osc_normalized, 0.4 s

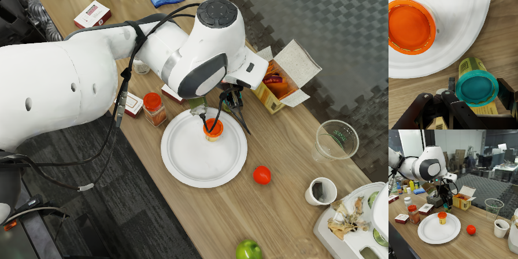R 771 82 51, 17 -5 -98, 31 95 0, 51. Camera 468 -210 833, 20 32 -93, 84 -54 0

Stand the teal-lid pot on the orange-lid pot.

[-0.168, -0.085, 0.412, -0.001, 0.007, -0.041, 0.74]
